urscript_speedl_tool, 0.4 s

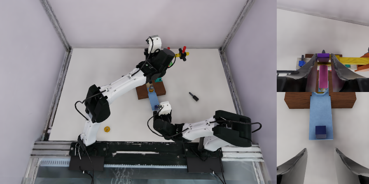R 108 923 384, -18 34 92, 98 -1 20, 46. L 54 698 612, -20 27 94, 98 -4 21, 20. Camera 990, -1 87 49, 100 1 0

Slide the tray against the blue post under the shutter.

speedl(in_tool([0.000, 0.000, 0.000, 0.00, 0.00, 0.00]), a=5) # right
rq_move(119) # right
speedl(in_tool([0.042, 0.012, -0.004, 0.01, 0.01, 0.04]), a=5) # left
rq_move(255) # left
